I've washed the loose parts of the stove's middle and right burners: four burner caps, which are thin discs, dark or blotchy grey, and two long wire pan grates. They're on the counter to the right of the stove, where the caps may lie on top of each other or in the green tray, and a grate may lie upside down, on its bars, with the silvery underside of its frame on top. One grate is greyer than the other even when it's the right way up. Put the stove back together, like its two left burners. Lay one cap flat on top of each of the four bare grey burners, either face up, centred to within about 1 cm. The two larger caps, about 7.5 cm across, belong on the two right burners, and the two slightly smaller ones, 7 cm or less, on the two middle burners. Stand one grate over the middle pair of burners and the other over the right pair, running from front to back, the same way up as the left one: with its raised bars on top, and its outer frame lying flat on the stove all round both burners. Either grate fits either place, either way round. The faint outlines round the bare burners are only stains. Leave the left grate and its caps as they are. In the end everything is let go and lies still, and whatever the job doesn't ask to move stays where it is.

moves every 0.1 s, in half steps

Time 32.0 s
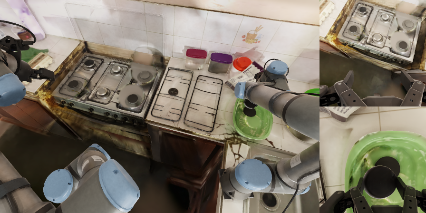C557 R626720397503600507594500465064 L376635370497588547600501505087

R443454518502490501490
R476478508
hold
hold
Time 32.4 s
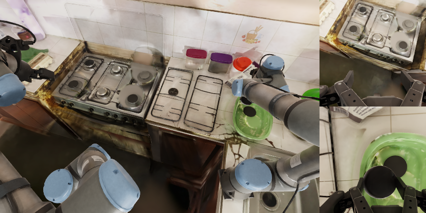C557 R621716398502600507595500467064 L376635370497588547600501505087

hold
R478502513
R420512542500496500490
R340528571500492500490
R275540580500488500490
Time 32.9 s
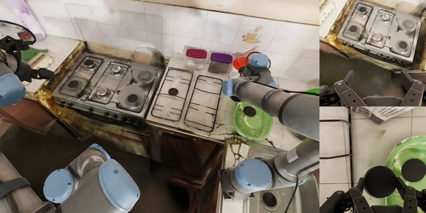C557 R602719407502600507595500470064 L376635370497588547600501505087

R250544563500488500490
R270540537498490499490
R340530515498492499490
R426516505
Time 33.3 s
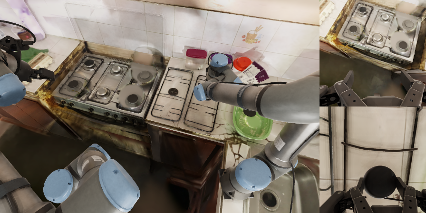C557 R566725413502600507597500476064 L376635370497588547600501505087

R484506501
hold
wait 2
R499532502
R499586502
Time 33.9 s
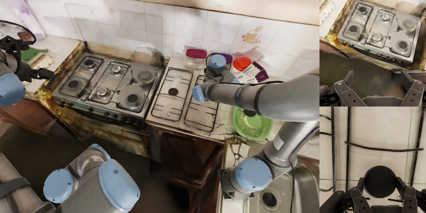C557 R564729414502600507597500477064 L376635370497588547600501505087

R501610498
R503572495
R502522496
hold
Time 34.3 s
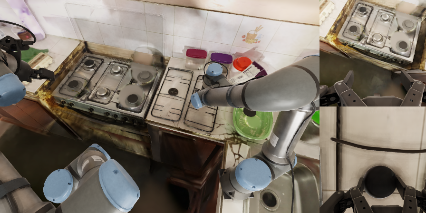C557 R565740414502600507597500477064 L376635370497588547600501505087

hold
hold
R500500500
R500502500
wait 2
R500504500
R500504500
R500504500
R500504500
hold
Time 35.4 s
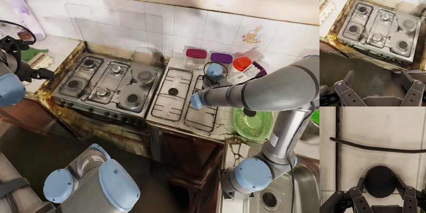C557 R565741414502600507597500477064 L376635370497588547600501505087

hold
R500502500
R500502500
R500504500
hold
R500504500
hold
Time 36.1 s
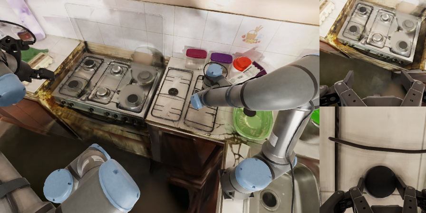C557 R565742414502600507597500477064 L376635370497588547600501505087

R500502500
R500502500
R500502500
R500504500
R500500500
hold
R501498498
R500496500
R500494500
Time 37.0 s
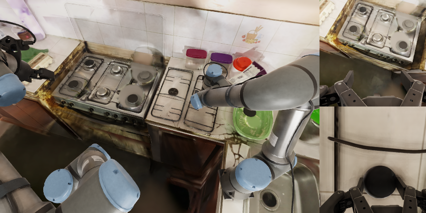C557 R565742413502600507597500477064 L376635370497588547600501505087

R499494502
R498494504
R498496504
R498496504
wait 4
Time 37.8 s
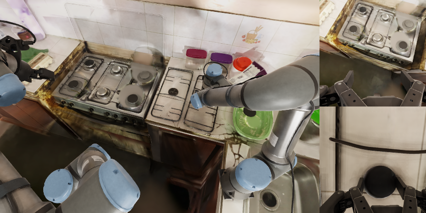C557 R565741414502600507597500477064 L376635370497588547600501505087

R500500500500500500524
R500500500500500500524
R500500500500500500524
R500500500500500500512
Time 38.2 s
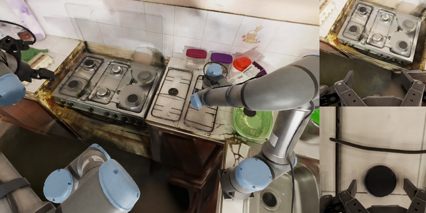C557 R565741414502600507597500477087 L376635370497588547600501505087

hold
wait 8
R500478500
R500454500
R504436500
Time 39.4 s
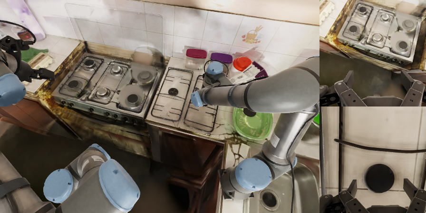C557 R565736414502600507597500477087 L376635370497588547600501505087

R508436497500502500500
R539434491503512499500
R565430484505522498500
R590428479506528496500
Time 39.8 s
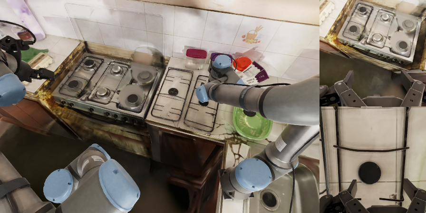C557 R573723412503600509595500468087 L376635370497588547600501505087

R591428477506528496500
R559454485504518497500
R526482493503508499500
R501504498
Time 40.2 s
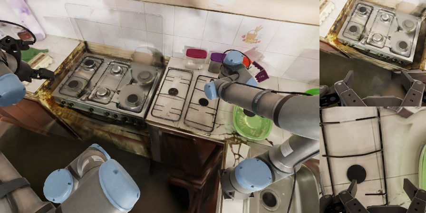C557 R582716410505599511591500459087 L376635370497588547600501505087

hold
hold
hold
R526506498501506498500
R590512495504518497500
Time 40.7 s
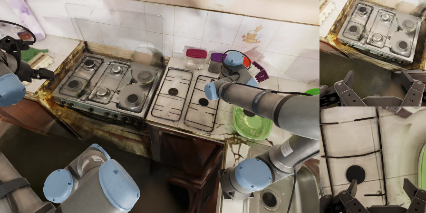C557 R585716410506599511590499457087 L376635370497588547600501505087

R671522482506534496500
R729526460509546496500
R739526436510550494500
R706522426510544494500
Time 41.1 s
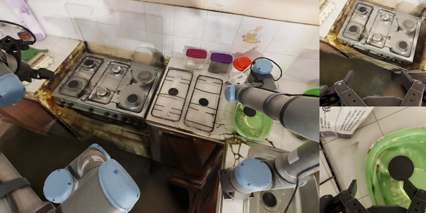C557 R624721402513598514575500434087 L376635370497588547600501505087

R638514441507530495500
R563506469504514497500
R515500492
hold
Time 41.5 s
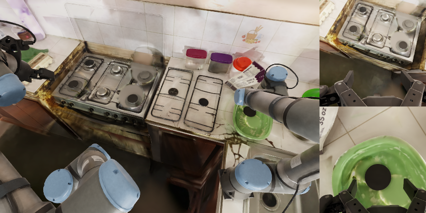C557 R636722396516598515568500427087 L376635370497588547600501505087

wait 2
R499524502
R500576504
R502622501
R501612494
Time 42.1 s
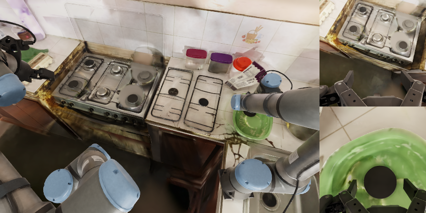C557 R636736396516598515568500427087 L376635370497588547600501505087

R501560494
R501516498
hold
hold
hold
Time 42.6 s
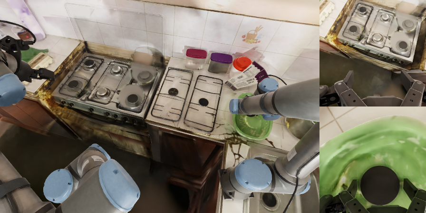C557 R636741396516598515568500427087 L376635370497588547600501505087

R500502500500500500475
R500502500500500500475
R500500500500500500476
R500500500500500500488
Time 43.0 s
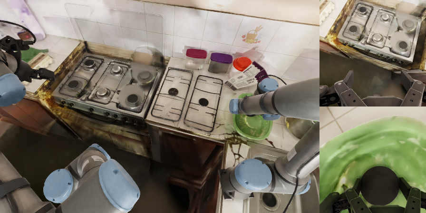C557 R636741396516598515568500427075 L376635370497588547600501505087

R500500500500500500488
R500500500500500500488
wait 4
R495476497500498500490
R488454496500496500490
R458432490503484499490
R432428483504474500490
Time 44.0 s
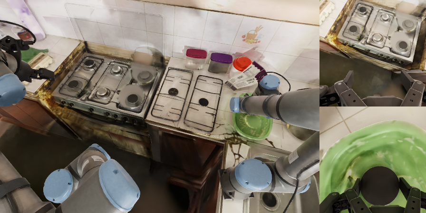C557 R632733394515598516572500431075 L376635370497588547600501505087

R410426474504466500490
R411426472504466500490
R409428471503464499490
R411426472504464500490
